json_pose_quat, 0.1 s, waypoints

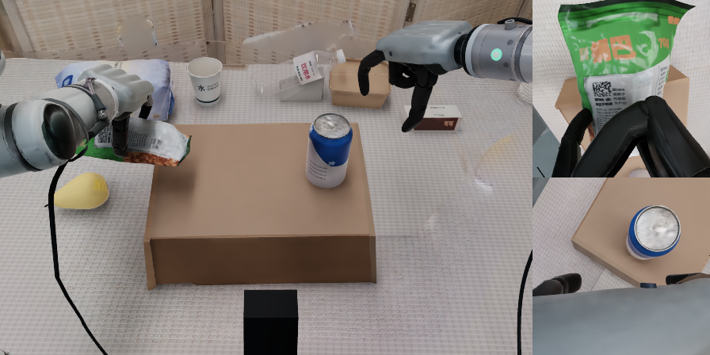R 435 -158 258, -19 31 -93, 85 52 1, 78, tips -3 88 131, -11 151 143, -18 80 87, -32 84 75, -49 86 65. L 440 214 185, -4 -16 -99, 98 -18 -1, 54, tips 21 88 126, 42 133 145, 31 82 79, 47 86 69, 60 82 58. Camera -65 1 689, 65 1 -76, 2 -100 0
{"right": {"position": [0.435, -0.158, 0.258], "rotation": [0.161, -0.479, -0.858, -0.093], "gripper": 0.078, "thumb": [-0.003, 0.088, 0.131], "index": [-0.011, 0.151, 0.143], "middle": [-0.018, 0.080, 0.087], "ring": [-0.032, 0.084, 0.075], "little": [-0.049, 0.086, 0.065]}, "left": {"position": [0.440, 0.214, 0.185], "rotation": [0.051, 0.766, 0.638, -0.068], "gripper": 0.054, "thumb": [0.021, 0.088, 0.126], "index": [0.042, 0.133, 0.145], "middle": [0.031, 0.082, 0.079], "ring": [0.047, 0.086, 0.069], "little": [0.060, 0.082, 0.058]}}

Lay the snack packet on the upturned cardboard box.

{"right": {"position": [0.434, -0.183, 0.256], "rotation": [0.150, -0.480, -0.860, -0.084], "gripper": 0.084}, "left": {"position": [0.453, 0.189, 0.186], "rotation": [0.058, 0.753, 0.652, -0.065], "gripper": 0.051, "thumb": [0.021, 0.088, 0.127], "index": [0.042, 0.134, 0.145]}}
